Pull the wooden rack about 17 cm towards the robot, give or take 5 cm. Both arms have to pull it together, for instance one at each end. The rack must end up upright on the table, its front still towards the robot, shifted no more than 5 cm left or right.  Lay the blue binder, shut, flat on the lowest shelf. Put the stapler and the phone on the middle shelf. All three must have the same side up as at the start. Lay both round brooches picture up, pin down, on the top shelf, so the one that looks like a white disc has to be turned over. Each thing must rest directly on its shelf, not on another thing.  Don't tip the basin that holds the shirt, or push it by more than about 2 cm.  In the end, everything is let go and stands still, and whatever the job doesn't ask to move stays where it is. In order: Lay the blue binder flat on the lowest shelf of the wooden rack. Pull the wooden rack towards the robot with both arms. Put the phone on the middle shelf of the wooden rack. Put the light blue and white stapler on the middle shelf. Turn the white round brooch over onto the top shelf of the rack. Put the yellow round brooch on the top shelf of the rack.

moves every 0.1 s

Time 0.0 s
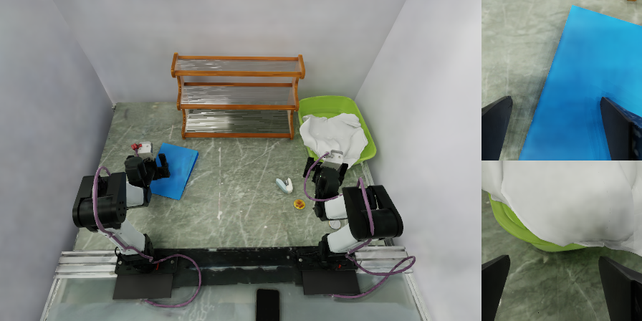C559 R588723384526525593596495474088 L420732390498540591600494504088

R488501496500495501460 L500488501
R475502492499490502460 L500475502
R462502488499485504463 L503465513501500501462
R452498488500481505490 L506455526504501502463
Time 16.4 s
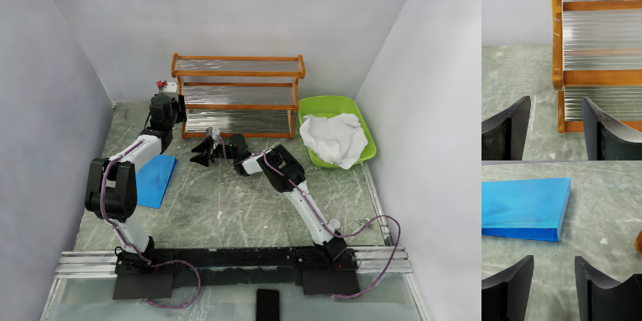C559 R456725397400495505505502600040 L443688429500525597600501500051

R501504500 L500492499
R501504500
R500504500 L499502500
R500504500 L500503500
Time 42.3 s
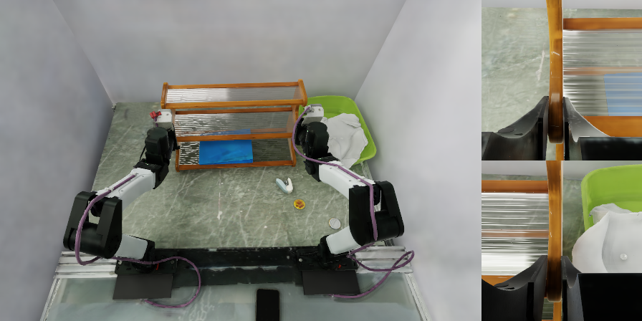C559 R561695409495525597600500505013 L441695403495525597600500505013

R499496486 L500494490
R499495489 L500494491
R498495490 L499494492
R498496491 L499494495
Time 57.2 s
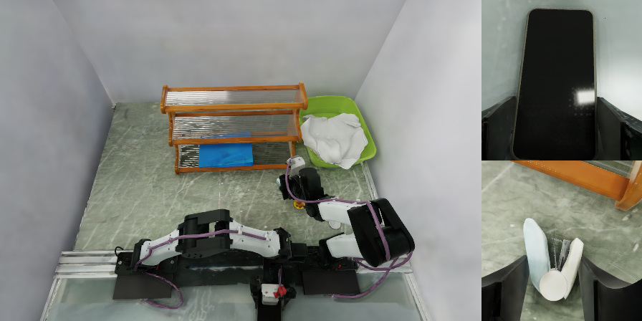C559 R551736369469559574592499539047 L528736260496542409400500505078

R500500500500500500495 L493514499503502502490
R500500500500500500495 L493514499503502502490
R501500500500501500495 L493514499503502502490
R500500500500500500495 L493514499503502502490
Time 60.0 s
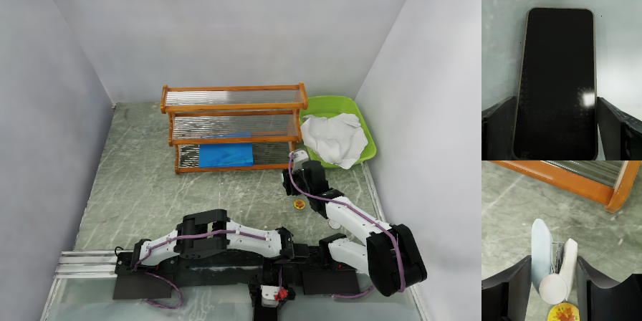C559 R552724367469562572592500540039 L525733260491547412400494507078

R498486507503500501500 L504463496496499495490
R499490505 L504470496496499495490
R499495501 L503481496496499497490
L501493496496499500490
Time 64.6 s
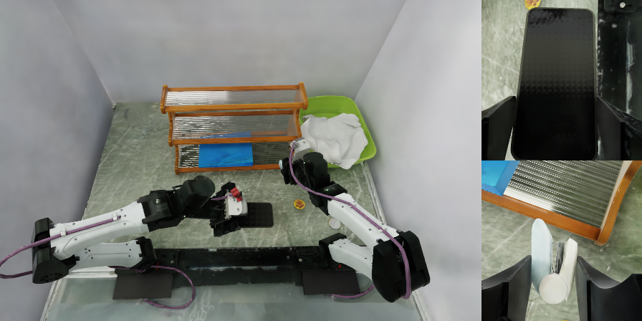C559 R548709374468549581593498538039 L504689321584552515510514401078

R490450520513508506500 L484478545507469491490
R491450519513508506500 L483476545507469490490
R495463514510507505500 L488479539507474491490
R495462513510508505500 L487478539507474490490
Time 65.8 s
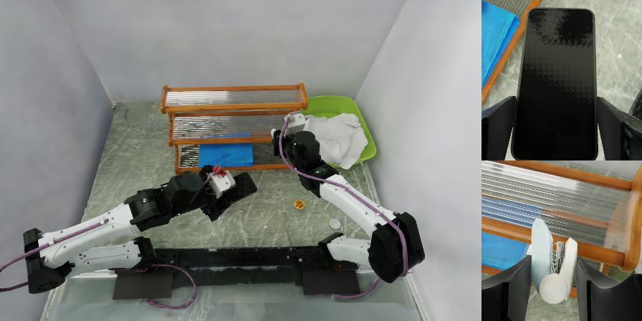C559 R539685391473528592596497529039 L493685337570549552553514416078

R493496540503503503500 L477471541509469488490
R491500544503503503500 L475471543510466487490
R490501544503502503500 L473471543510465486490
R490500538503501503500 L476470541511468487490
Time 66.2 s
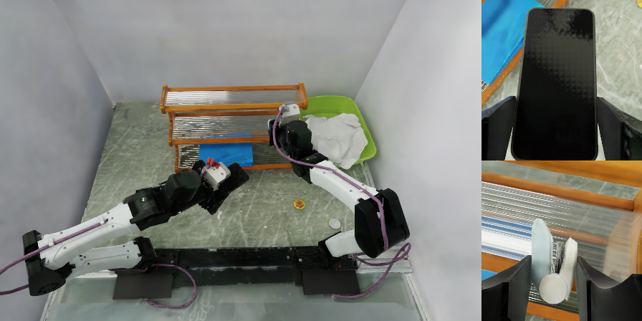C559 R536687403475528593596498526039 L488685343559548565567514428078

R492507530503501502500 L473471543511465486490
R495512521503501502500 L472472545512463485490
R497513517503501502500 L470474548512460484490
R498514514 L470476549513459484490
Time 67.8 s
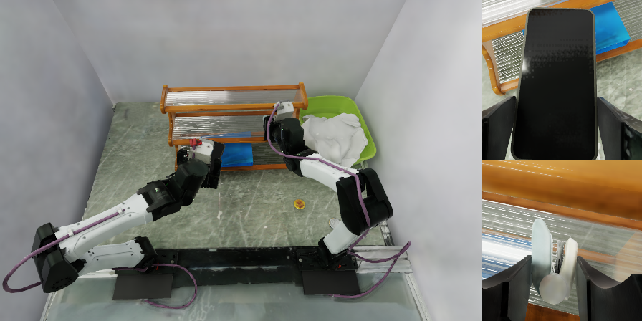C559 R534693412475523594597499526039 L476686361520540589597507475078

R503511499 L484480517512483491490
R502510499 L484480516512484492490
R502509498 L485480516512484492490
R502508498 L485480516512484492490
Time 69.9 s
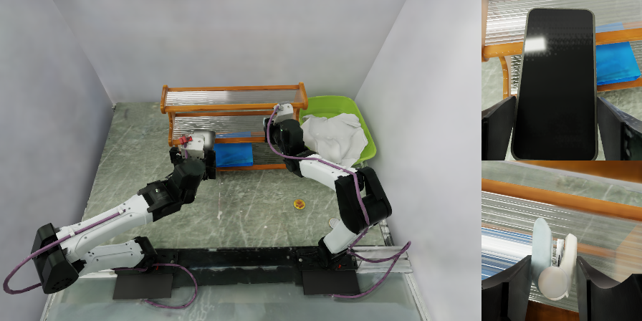C559 R534696411475526593597499526039 L472680366508528596600501492078

R499497501 L502501499
R499497501
R499498500
R499498501
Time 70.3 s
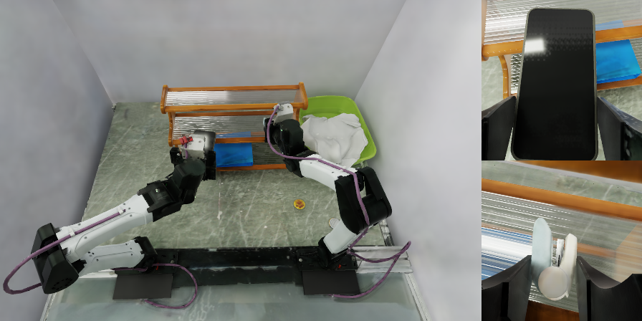C559 R534696411475526593597499526039 L472681366508529595600502491078

R500498501
R500498501501500501525
R500498501501500501526
R500498500501500501519
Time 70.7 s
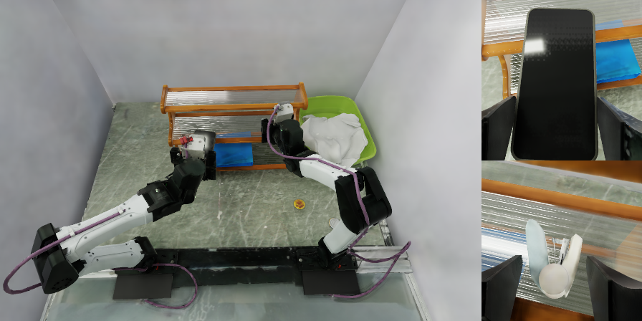C559 R534696411475526593597499526064 L472681366508529595600502491078

R500498501
R500498501
R500498501
hold
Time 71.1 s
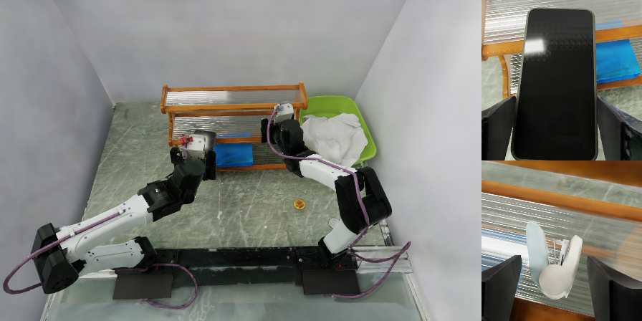C559 R534696411475525594597499526064 L472681366508529595600502491078

hold
hold
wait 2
R501490498
R501480497
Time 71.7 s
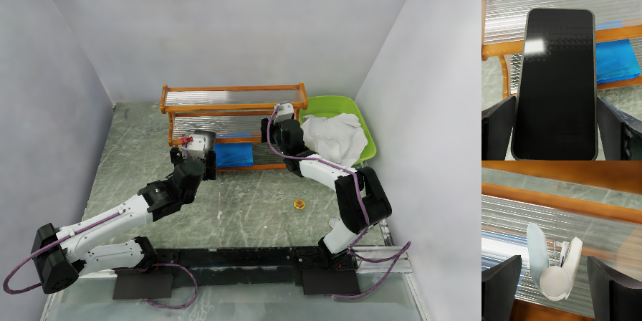C559 R534696411475525594597499526064 L472681366508529595600502491078

R505475483
R508469470
R509466467
R512473459
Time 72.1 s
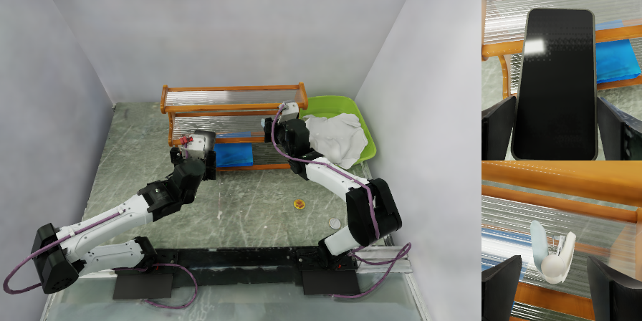C559 R537687406475522594597500526064 L472681366508529595600502491078

R512488455
R512501450496500497500
R508503460496500497500
R516502465492502499500
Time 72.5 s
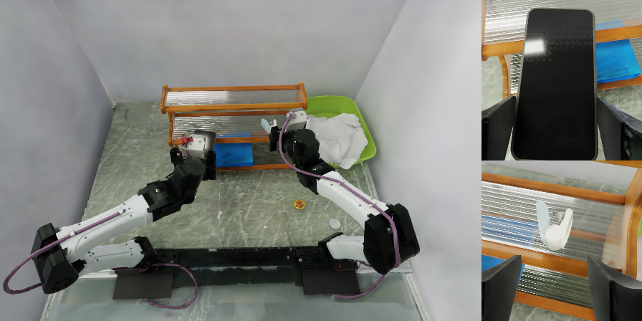C559 R540684394475522594597500526064 L472681366508529595600502491078

R525505468487505501500
R526510470485505501500
R533516473481507501500
R537523476477508502500
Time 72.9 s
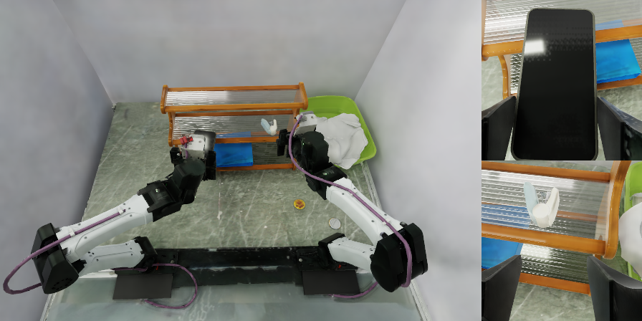C559 R548685387480531593598504520064 L472681366508529595600502491078

R528522482480506501500
R526520480480506502500
R524517478480505502500
R519510481484504502500
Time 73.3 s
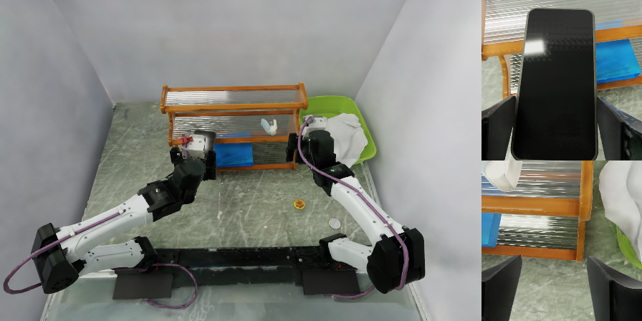C559 R557694383487550586599508510064 L472681366508529595600502491078

R523512480483506502500
R523516477481506502500
R518513480484504502500
R521516477481506502500
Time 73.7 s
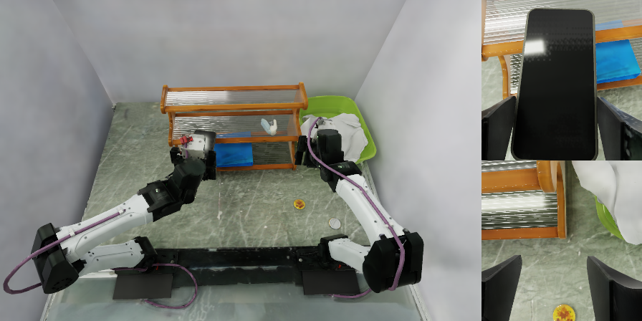C559 R565698379493562578599511500064 L472681366508529595600502491078

R521521475479506503500
R516517478482504502500
R519519475480506503500 L501501511
R518520471479506503500 L502502523499500500490
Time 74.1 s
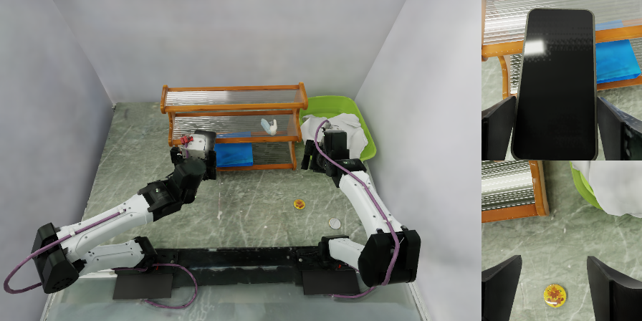C559 R571705374497574567599512491064 L472681367508529595600502491078

R521522468476508505500 L504502534
R524524464474510505500 L506501540498501499490
R521523461473510506500 L510500541499503498490
R518521459473509506500 L512498541499505497490
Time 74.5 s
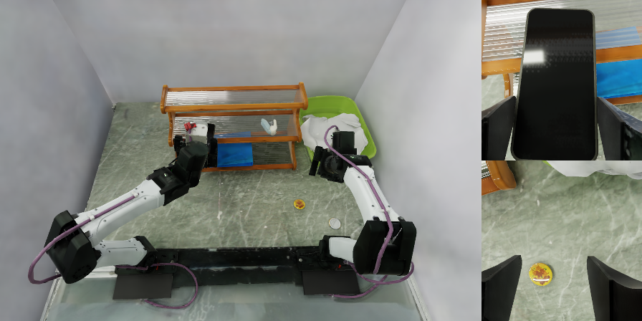C559 R580713366501587549596512476064 L471684379504533594600504495078

R516518458473509507500 L512501541499505497490
R515517457473510508500 L512503540498505497490
R513515456473510509500 L512505540498505498490
R512513455474510509500 L513506540497505498490
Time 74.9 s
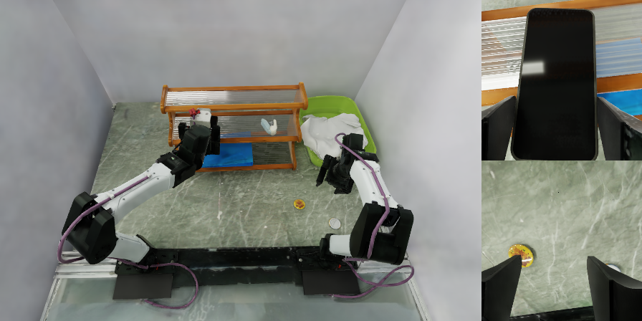C559 R586720356500596527591511461064 L473687392504538592600503494078

R510510454474510510500 L511508537498504498490
R508507454474510510500 L510510534498504497490
R507505454474510510500 L509514524498504497490
R505503456475510510500 L508514516499504498490
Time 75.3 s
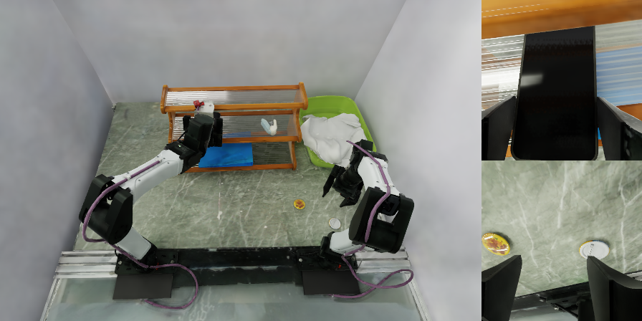C559 R592725347495600506584508446064 L474693402505543590600503493078

R501499464480506509500 L507508509501503498490
R499496467482505508500 L507504506502503497490
R498494470484504508500 L505505504502503498490
R499493472485504507500 L504507503501502498490
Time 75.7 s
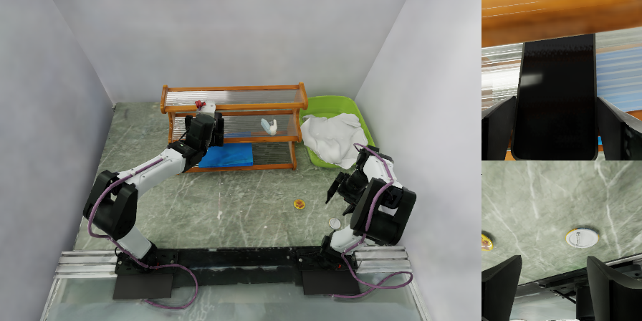C559 R594727340489599494579505438064 L475695404506543590600502492078

R499493473485504507500 L503508502
R497492477488501506500 L502509501
R497491478488501506500 L502508500
R497491478489500505500 L501508499
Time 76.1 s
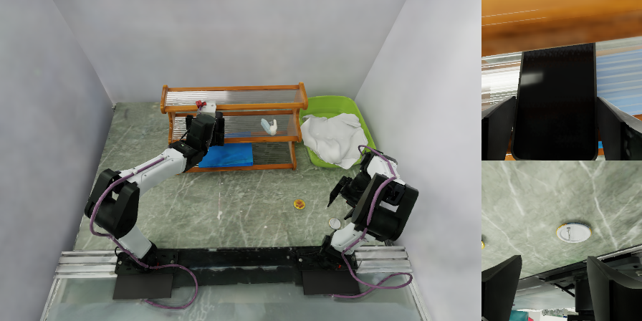C559 R595728337486598488575503434064 L476695405507542591600502492078

R498491477488501505500 L500508498
R497491477488501506500 L500508498
R497490478488500506500 L500508498
R496490480490499505500 L500508498
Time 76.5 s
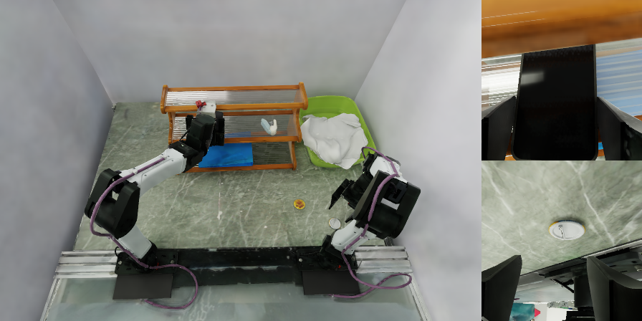C559 R596729335483597484572502431064 L476695405507541591600501492078

R495489483491498504500 L500507497
R494488485493497503500 L500506497
R494488485493497503500 L499506497
R494488485493497504500 L499506496
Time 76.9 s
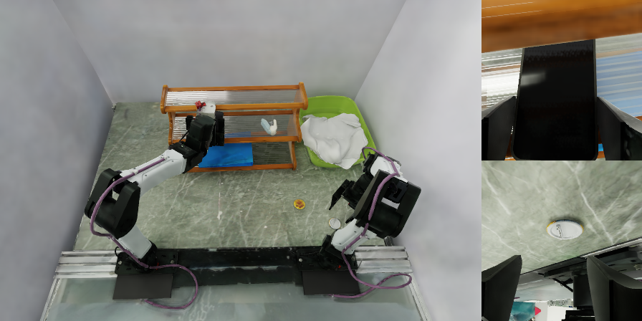C559 R596729334482597483572501431064 L476695405508540591600500491078

R494488485493498504500 L499506496
R494489486493498503500 L499506496
R495491488494498503500 L499505496
R495493490495499503500 L499505496
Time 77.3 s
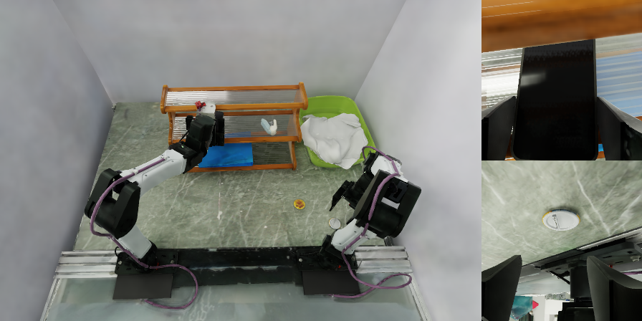C559 R595727332481596480573500432064 L476695405508540591600500491078

R496495493497499502500 L498505497
R497497496 L498505497
R499499499 L498505497
L499505497
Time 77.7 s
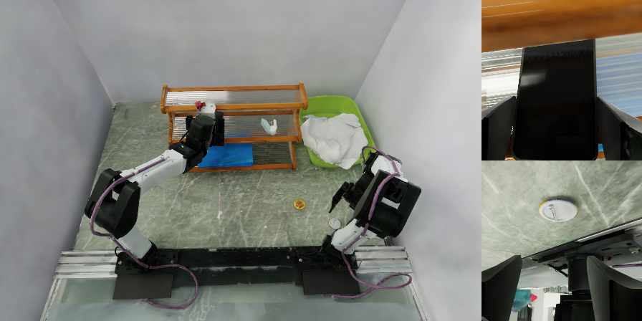C559 R594726331480595477574499433064 L476695405508540591600500491078

L498505497
L498505497
L498505497
R501510500 L499505497498501501514
R502518499 L498505497498500501511
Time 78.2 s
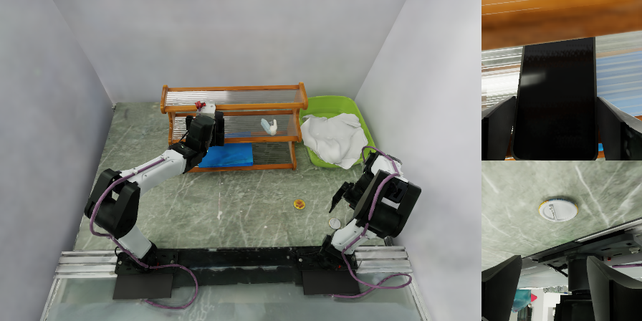C559 R594726331480595477574500433064 L476696405508540591600500491082

R502526499 L498505498498500501510
R500532496 L500502499
R500532496 L500502500
R500530497
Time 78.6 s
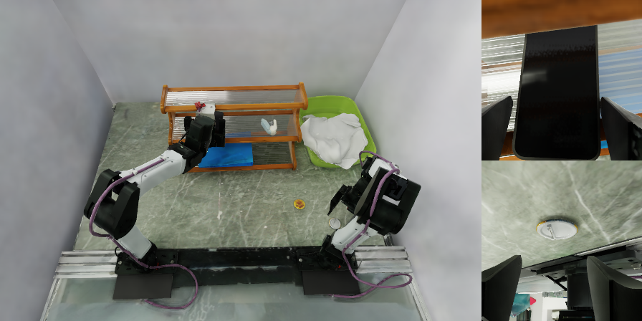C559 R595732330480595477574500433064 L476696404508541591600500491087

R501527499 L500491499
R500526499 L500480497
R500520498 L499476483
R499515497 L498472471
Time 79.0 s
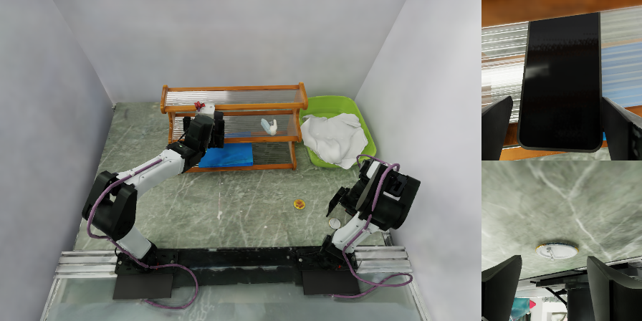C559 R595737331480596478574500433064 L474695401507545589600502491087

R499510496 L499470468503500499500
R498508495 L500472463505500498500
R497508494 L499474463506498497500
R497508493 L497476462506497496500
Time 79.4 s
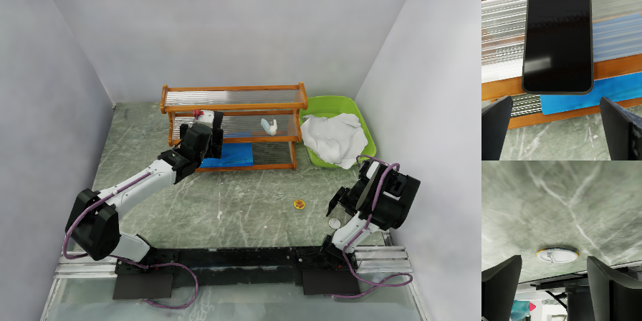C559 R595738331481596479574500433064 L474692388510547587599505487087

R497506494 L498476473507496496500
R499504497499501501495 L513480483507499496495
R500502500500501500495 L528487491507503497495
R500501500500500500495 L540494492506506497495
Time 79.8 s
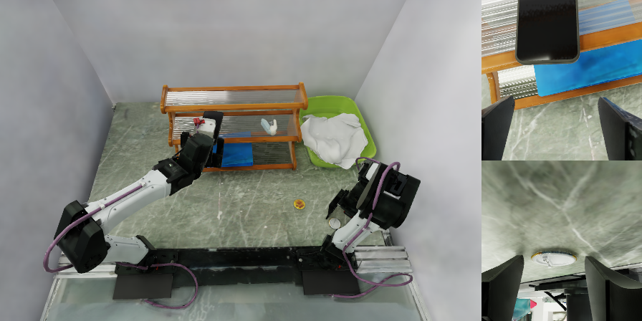C559 R595739330480595477574499433060 L477690379513547587598506482083

R500501501500500500495 L546499496506508497495
R500501501500500500495 L548502501506507497495
R500501501500500500495 L549501505507507496495
R500501501500500500495 L541494507508505495495
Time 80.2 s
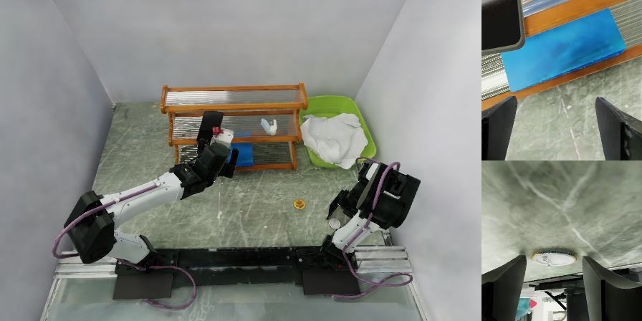C559 R595739330480595477574499433054 L489698374521551584595509471077

R500500501500500500495 L542490507509506493495
R500500501500500500495 L546488506510506492495
R500501501501500500495 L553491504510508492495
R500500501501500500495 L547490504509507492495
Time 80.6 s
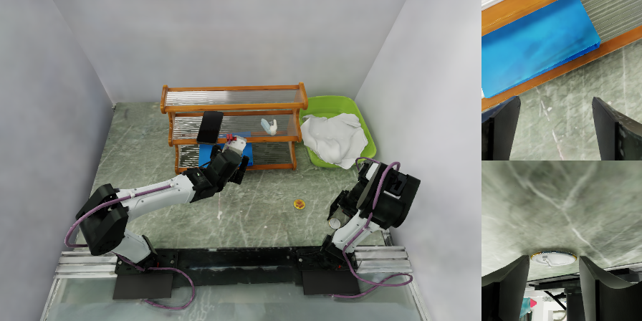C559 R595739330480595477574499433048 L498703372527551581592511463071

R500500501501500500495 L547489504510507491495
R500500502501500500495 L548486504510507489495
R500500502501500500495 L556489500510509489500
R501500502501500499495 L549489501509507490500
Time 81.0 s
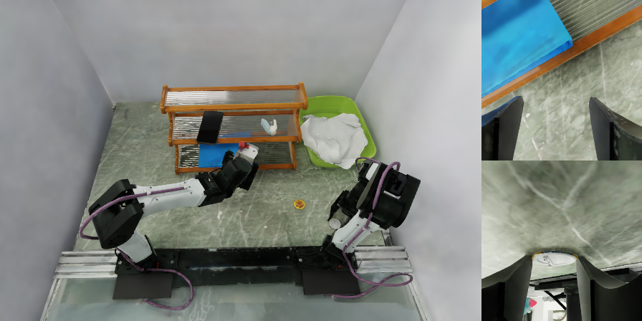C559 R595739329480595477574499433043 L508708369533551580589512456065

R501501501500500499495 L550489499509508489500
R501501501500500499495 L552487499509508488500
R501500501501500499495 L558489497509509486500
R501500501501501500509 L552487498508508487500
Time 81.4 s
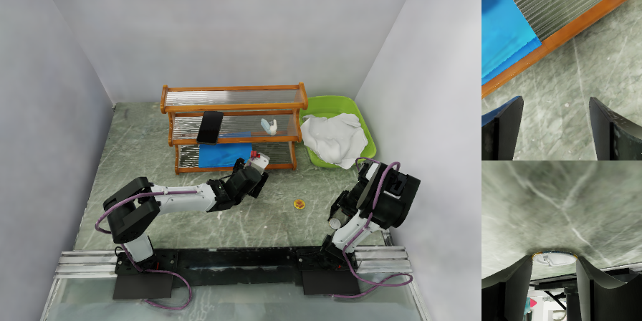C559 R595739329480595477574499433043 L517715365539551577585512449065

L554486497508508486500
L556482497509508484500
L563483494509509483500
L557481495509508484500
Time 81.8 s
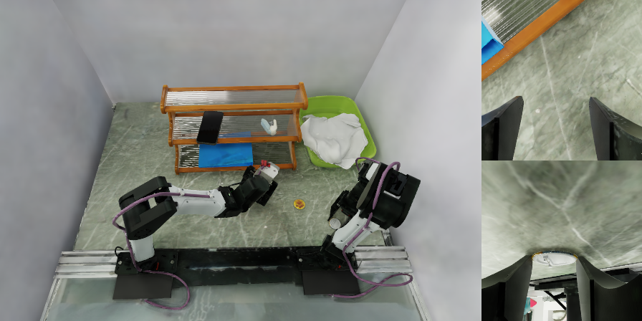C559 R595739329480595477574499433043 L526721361546549574580512442065

L557480495509508484500
L559478495509507482500
L564480493509508481500
L557479494508507482500
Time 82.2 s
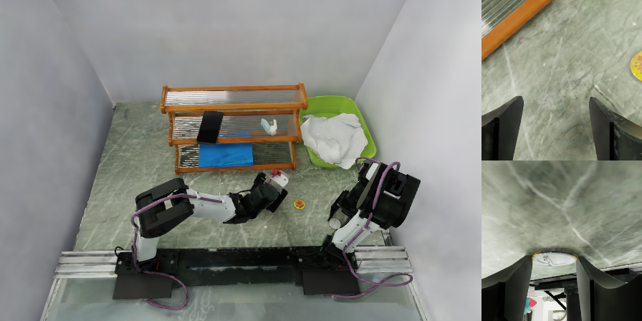C559 R595739329480595477574499433043 L537725357553546571576510436065

L557479492509507482500
L559476492509507480500
L566476491510508478500
L557475492509507480500
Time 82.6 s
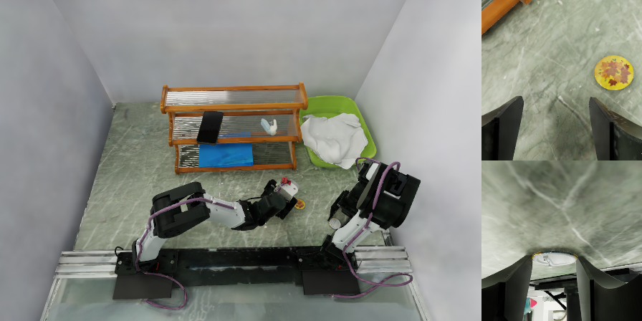C559 R595739329479595477574499432043 L547730353561541568572508431065

R500491500 L556474492509507480500
R500484500 L555470493509506479500
R501483501 L552467495508505479500
R500475501 L541468496507504482500
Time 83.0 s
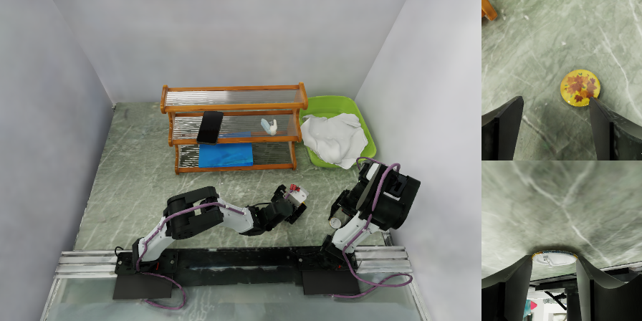C559 R595738330480596479574500432043 L557732350567535566568507427065

R499470500 L529467499505503484500
R499467498 L524465502505501485500
R498470496497499501500 L523466503505501486500
R496473494496499502500 L522467503505500486500
